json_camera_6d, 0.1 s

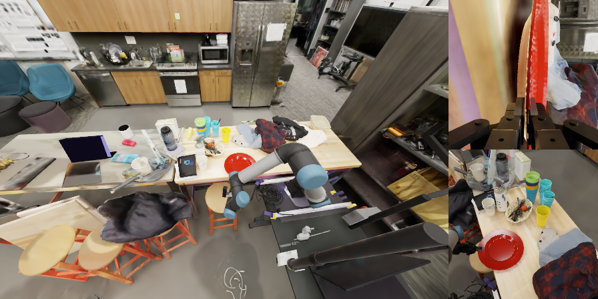R 101 214 1090, 24 -58 77, 5 -79 -61, 3. Camera 980, 0 -66 -75
{"arm": {"position": [0.101, 0.214, 1.090], "rotation": [-0.969, -0.186, 0.161, 0.050, -0.790, -0.611], "gripper": 0.003}}

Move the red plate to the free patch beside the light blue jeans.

{"arm": {"position": [0.101, 0.216, 1.091], "rotation": [-0.969, -0.187, 0.161, 0.051, -0.790, -0.611], "gripper": 0.000}}
